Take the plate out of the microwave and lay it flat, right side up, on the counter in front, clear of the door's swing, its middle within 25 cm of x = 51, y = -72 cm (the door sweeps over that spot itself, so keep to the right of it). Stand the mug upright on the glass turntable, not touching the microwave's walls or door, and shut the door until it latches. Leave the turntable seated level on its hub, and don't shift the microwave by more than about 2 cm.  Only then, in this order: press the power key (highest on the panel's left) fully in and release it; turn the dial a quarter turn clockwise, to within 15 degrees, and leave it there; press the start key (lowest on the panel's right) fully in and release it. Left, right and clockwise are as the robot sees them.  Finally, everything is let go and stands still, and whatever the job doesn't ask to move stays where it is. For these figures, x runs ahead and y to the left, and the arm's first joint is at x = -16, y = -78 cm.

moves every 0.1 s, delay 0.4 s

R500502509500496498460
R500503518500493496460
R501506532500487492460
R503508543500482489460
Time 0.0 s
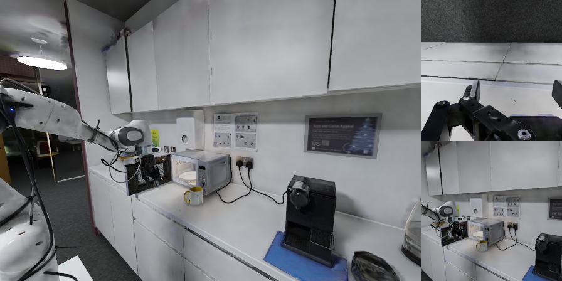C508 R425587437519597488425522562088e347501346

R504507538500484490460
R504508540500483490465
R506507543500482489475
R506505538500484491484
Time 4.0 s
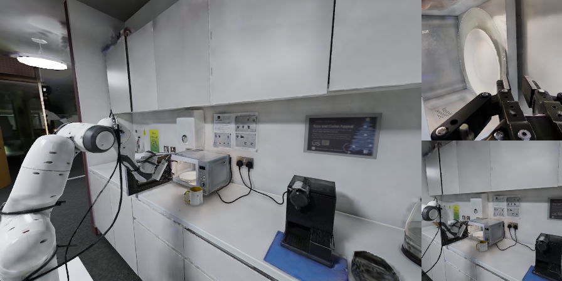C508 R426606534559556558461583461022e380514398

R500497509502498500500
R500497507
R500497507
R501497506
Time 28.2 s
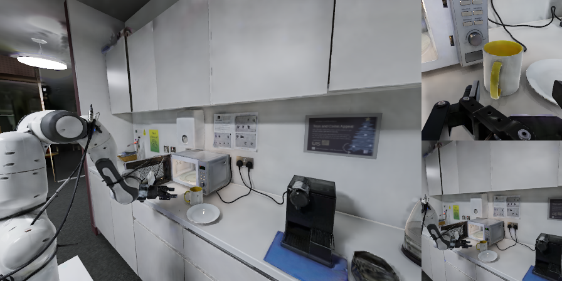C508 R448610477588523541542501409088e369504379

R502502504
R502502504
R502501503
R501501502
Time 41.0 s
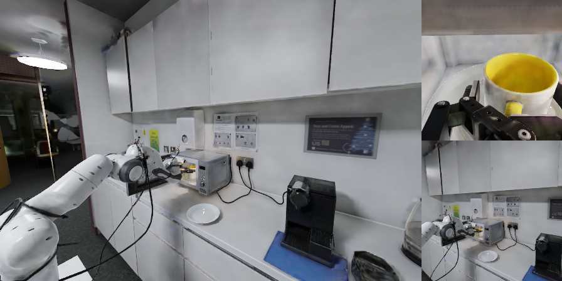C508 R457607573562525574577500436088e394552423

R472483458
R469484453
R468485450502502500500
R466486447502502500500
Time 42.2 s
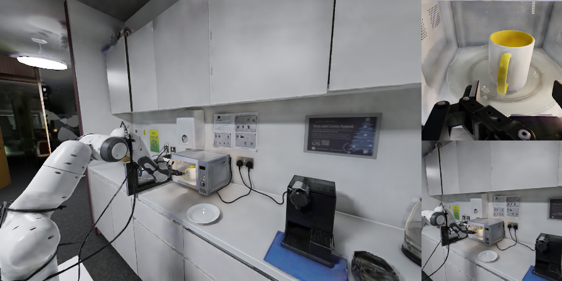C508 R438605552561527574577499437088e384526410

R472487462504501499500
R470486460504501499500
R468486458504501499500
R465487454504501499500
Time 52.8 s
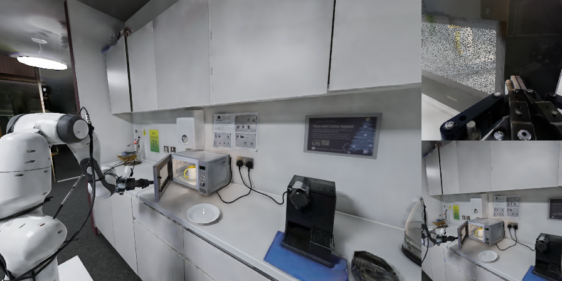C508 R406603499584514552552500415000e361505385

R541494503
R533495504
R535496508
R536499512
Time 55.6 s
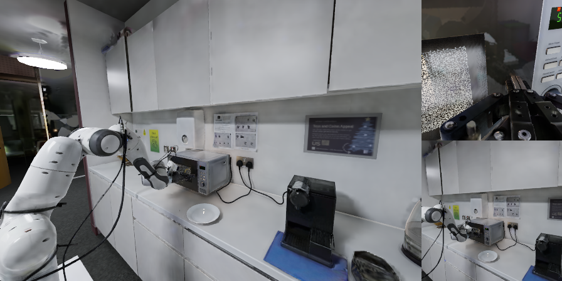C508 R468601523584514552553503415000e385519402

R499500499
R499499498
R498499498
R498499498
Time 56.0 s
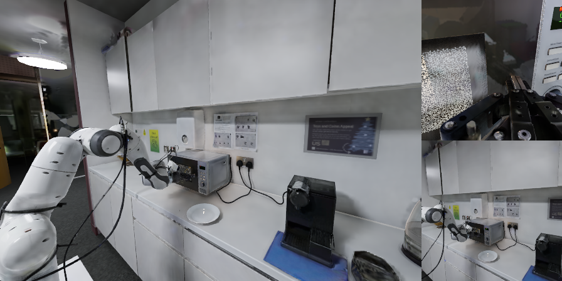C508 R468601523584514553553503415000e385519402

R490499490499499499500
R482500483498498498500
R490493472499496496500
R500483463501495493500
R508477460503494492500
R514475460504495492500
R514477465504495493500
R511479472503496494500
R507482478503496494500
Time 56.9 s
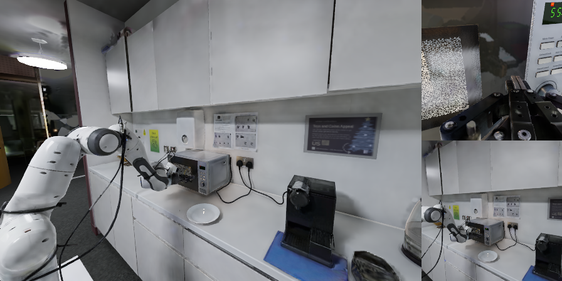C508 R469601517583511555556501417000e385517399

R504484482502497495500
R501487485502497496500
R499489491501497497500
R499490495501498498500
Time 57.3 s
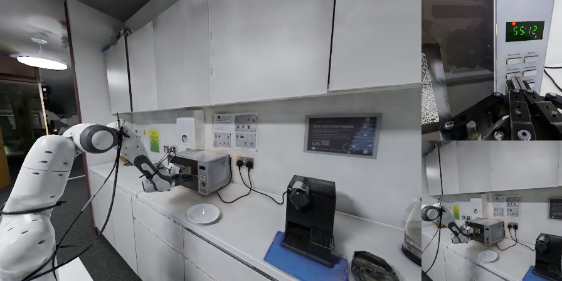C508 R475597510582505558558501418000e385515395

R499491499501498498500
R501491501
R502491503
R502492503
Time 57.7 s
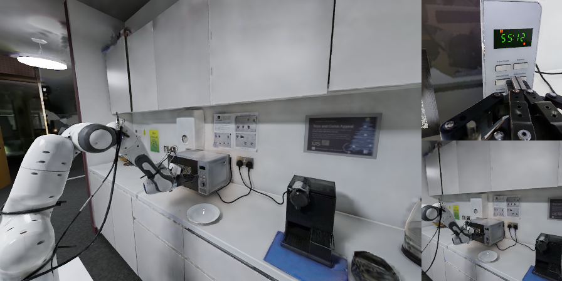C508 R477596508581502559559501419000e385514394

R501494502
R500496502
R500497501
R500497501
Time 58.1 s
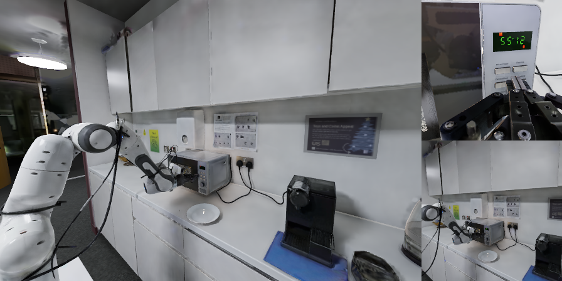C508 R478594508581501559559501419000e385514394

R500498501
R499498501
R497499501
R497499502
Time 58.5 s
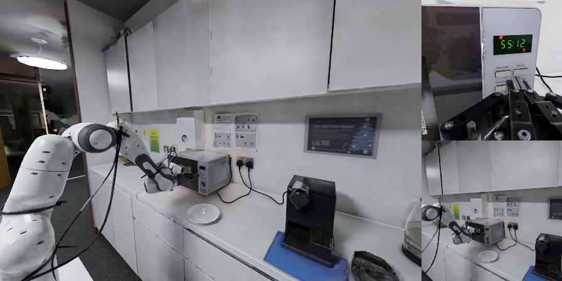C508 R478594509581501559559501419000e385514394

R497500501
hold
hold
hold
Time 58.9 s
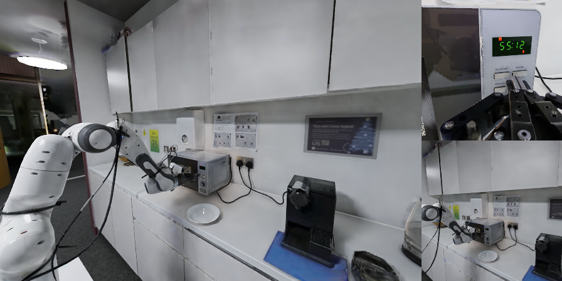C508 R478594509580500560560500420000e385514394

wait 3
R502498503
R504497508
R504497508
R504499506
R503501504
R503503503
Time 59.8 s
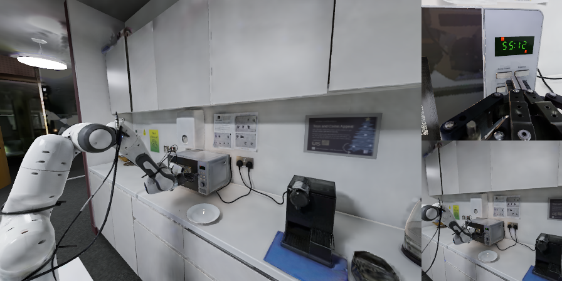C508 R478593509580500560560500420000e385514394

R503504503
R503504503
R504503504
R504503504
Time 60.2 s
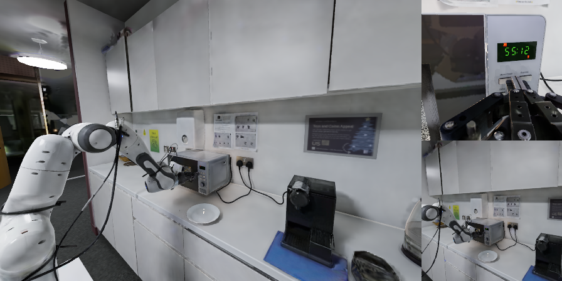C508 R478592510580500561561501420000e385514394

R504502505
R504502505
R505501505
R505501504
R505501504
R504501504
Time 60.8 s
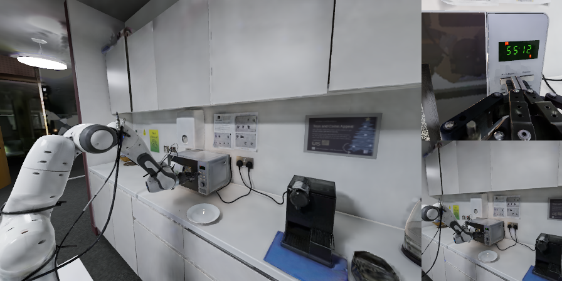C508 R479592512579500561561501421000e386515395

R504502505
R505502505
R506502506
R507501508
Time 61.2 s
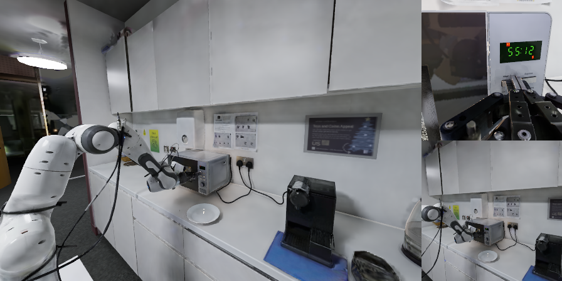C508 R480592513579500561561501421000e386516396

R508501509
R508501509
R508501509
R508501509
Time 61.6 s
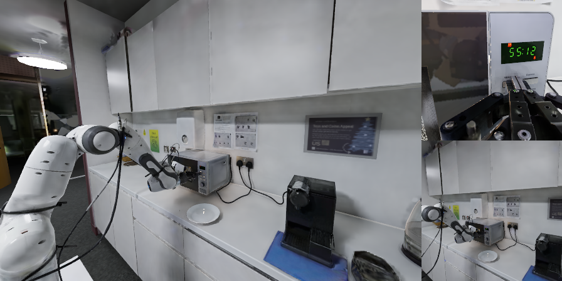C508 R480592513579500561561502421000e387516396

R508501509
R508501509
R508501509
R508501509
R508501509
R501502500
R493502491
R488514482498499500540
R483524474498497501540
R483523473498497500540
R488526476499496500540
R493526482500495500534
R497527486501494500525
R499522490502496500517
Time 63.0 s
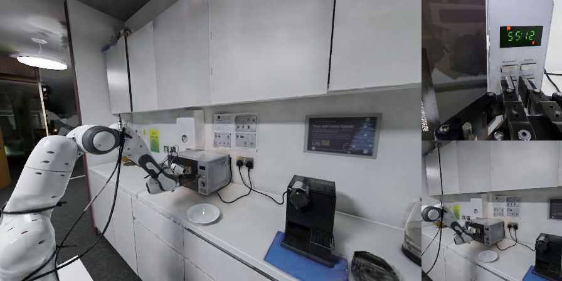C508 R478600510578504562562500422022e387516396

R503520496502497500508
R504516501502497500500
R504511503502497500500
R507505506502498499500e502507509
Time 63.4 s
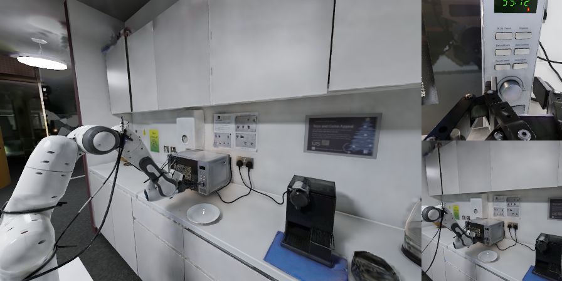C508 R477607507575506566566499425053e388517397

R508501508e500507510
R507499510
R503499510
R503500510
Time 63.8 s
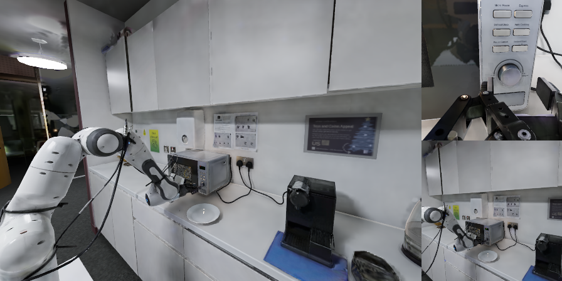C508 R478613506573508567568499426057e389519399

R504501509
R505501509
R504501508
R502502506
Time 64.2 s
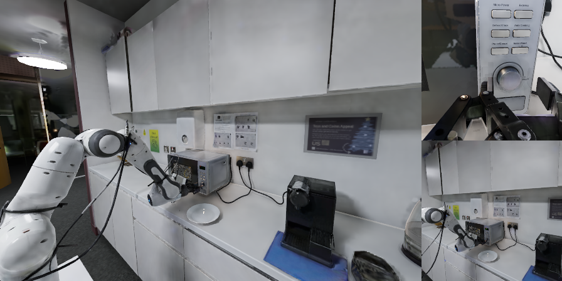C508 R480613508574506568568499426057e390520401

R501502504e497503505
R500501503e497502504
R499501503
R498500503
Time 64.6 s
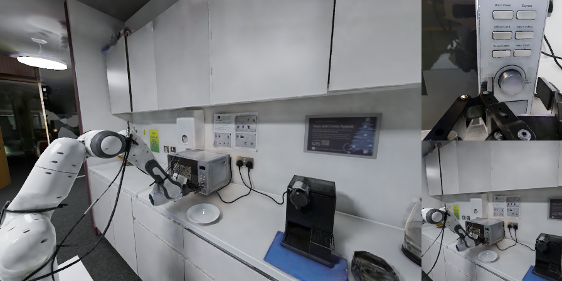C508 R481613510574506568568499426057e390521402

R499501502
R499501501501499501460
R500501500501500501460
R500500500500500500460
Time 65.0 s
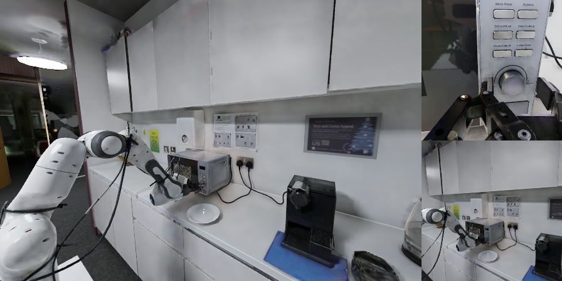C508 R481613510573506568568499427057e390522403

R500500500500500500460
R500499500500500500467
R499499501500500500471
R499499501500500500471
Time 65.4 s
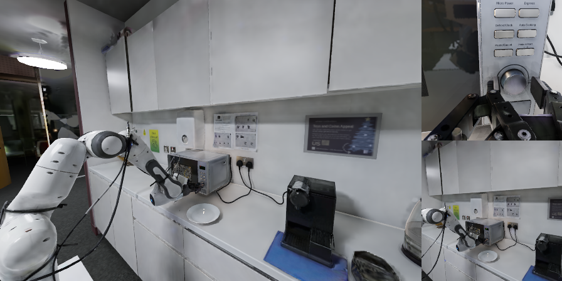C508 R481613511573506568568500427039e390522403

R499499501500500500471
hold
hold
hold
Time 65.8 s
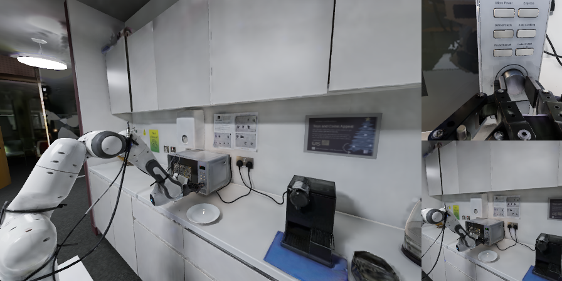C508 R482613510573506568568500427029e390522403

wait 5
R499499501509501508490
R499499501517501516490
R499499501531502529490
R499499501541503538490
R499499501548503545490
R499499501552504549490
R499499501553504549490
R499499501553503549490
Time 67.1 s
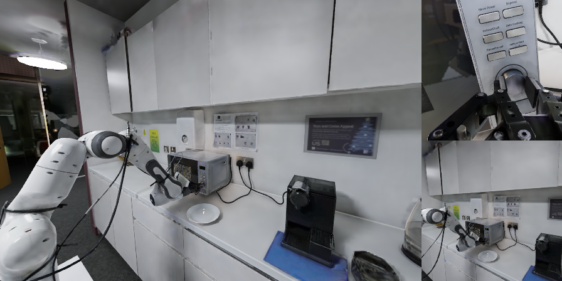C508 R482613510573506568563534430029e391522402

R499499501546503542490e498500501
R499499501541502537490
R499499501527501524490
R499498501515500513490
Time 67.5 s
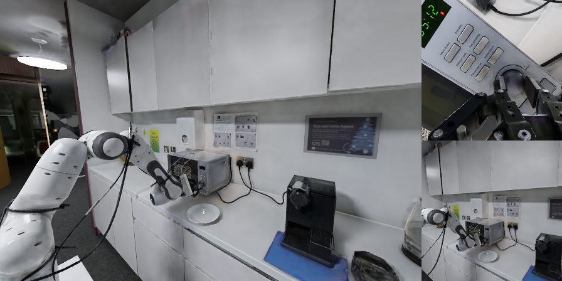C508 R482613510573506568533584457029e393522400

R499498501506499505490
R499498501
R499498501e501500498
R499498501e504499497
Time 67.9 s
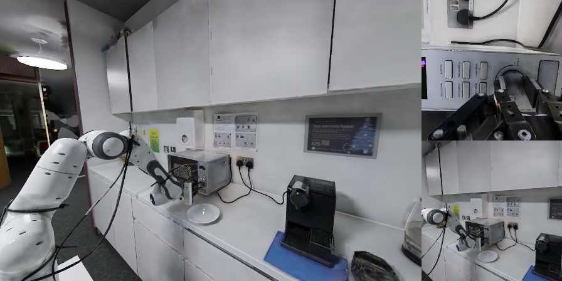C508 R482614510573506568497600494029e392522401

R499498501e505499496
R499498501e506499495
R499498501499499499522
R499498501499499499522
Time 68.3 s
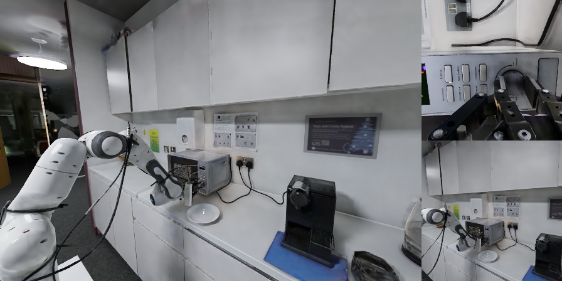C508 R482614510573506568495600497029e391522402

R499498501499499499522
R498499501499499499513
R498499501
R498500500
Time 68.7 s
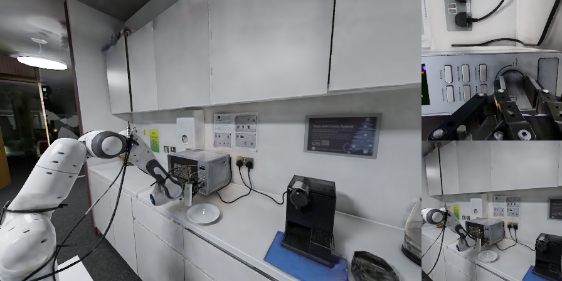C508 R482614510573506568495600497033e391522402

hold
hold
hold
hold
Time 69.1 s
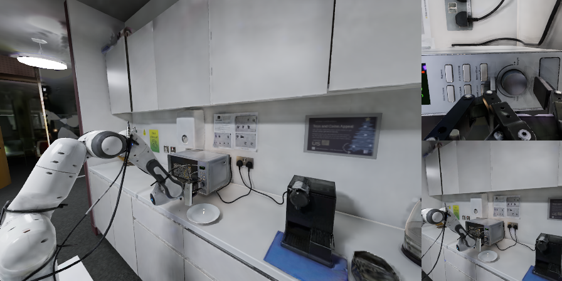C508 R482613511573506568495600496050e390521402

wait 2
R492499493
R485499485
R478497477
R474492472501500498500
R487477471503504496500
R500465472505507495500
R515462482505509495460
R524466489505510496460
R522477492504510498460
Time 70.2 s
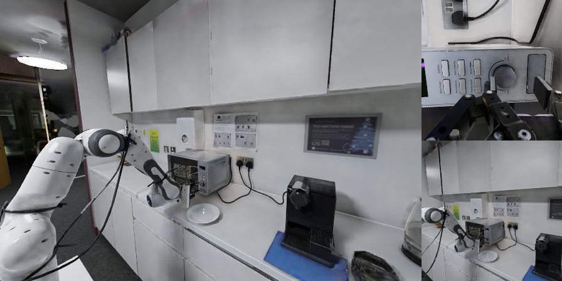C508 R477615506572507569495600495050e389519400

R522487500503509499464
R521494505503508500473
R519498505502507501482e501509512
R517503503502507502492e501508512
